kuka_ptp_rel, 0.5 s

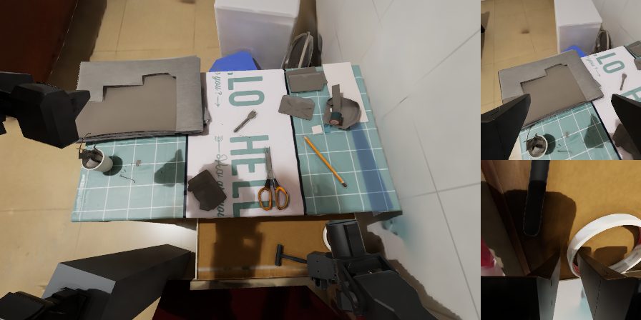R joints 24 105 35 -15 20 -83, 254 -263 -71, 22 -28 -93, 95 29 14, 18. L joints -1 70 73 -44 -1 1, 353 306 273, 76 0 -66, -2 -100 -2, 86. Camera 242 5 519, 30 9 -95, 26 -96 0

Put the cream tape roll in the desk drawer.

R: PTP_REL {A1 -1.37, A2 -8.79, A3 8.82, A4 -15.82, A5 -2.80, A6 3.62}
R: GRIP(24.2)
